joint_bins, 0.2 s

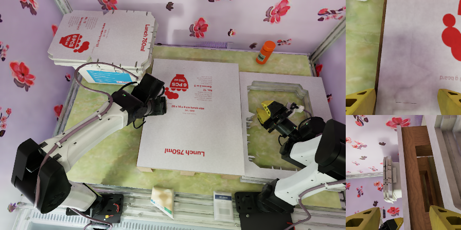R joints -32 104 18 76 -68 84, 335 -326 114, 80 60 -6, -7 -1 -100, 46. L joints -36 94 72 -39 -11 -34, 344 91 131, 49 -12 -86, -2 -99 12, 59. Camera -6 10 803, 41 1 -91, -1 -100 -2

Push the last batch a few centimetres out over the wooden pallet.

128 128 128 128 128 128 125 133 127 126 120 120 141 158
